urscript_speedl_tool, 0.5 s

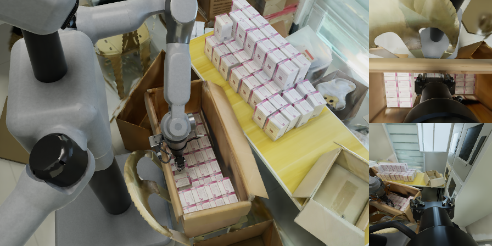R 87 850 126, 67 58 47, 58 -2 -81, 88. L -25 1187 533, 0 100 0, -28 0 96, 49. Camera 1131, 0 86 52, 100 0 0

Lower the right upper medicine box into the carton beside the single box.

speedl(in_tool([0.000, 0.000, 0.000, 0.00, 0.00, 0.00]), a=5) # right
rq_move(0) # right
speedl(in_tool([0.000, 0.000, 0.036, 0.00, 0.00, 0.00]), a=5) # left
rq_move(70) # left
